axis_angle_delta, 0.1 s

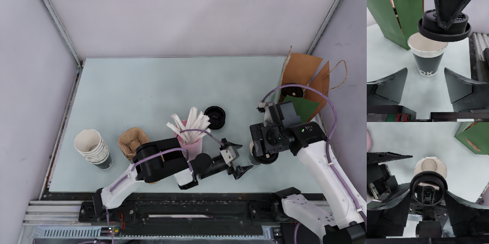R 187 -254 167, 43 9 -90, 22 -97 1, 70. L 196 -202 68, 36 -93 7, -93 -36 -1, 83. Camera -171 7 957, 50 3 -86, 1 -100 -3

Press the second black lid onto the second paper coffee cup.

right position: 0.0 0.0 0.0; rotation: -0.20 0.96 -0.17 0.1; gripper: 6.8
left position: -0.1 -0.2 -0.3; rotation: 0.58 0.56 -0.60 0.8; gripper: 8.4
